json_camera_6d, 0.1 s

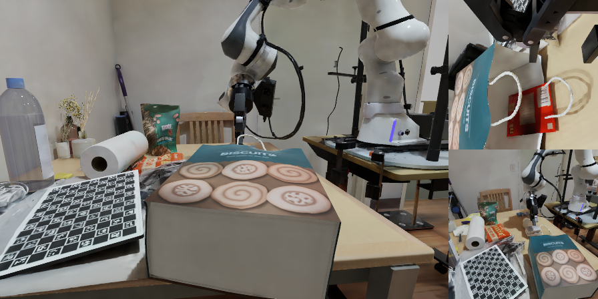R 40 -38 663, -8 78 -62, 5 63 78, 49. Camera 230, -1 -98 -21
{"arm": {"position": [0.040, -0.038, 0.663], "rotation": [-0.995, -0.034, 0.092, 0.051, 0.626, 0.778], "gripper": 0.049}}

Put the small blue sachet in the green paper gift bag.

{"arm": {"position": [0.042, -0.051, 0.703], "rotation": [-0.996, 0.015, 0.084, 0.078, 0.552, 0.830], "gripper": 0.048}}
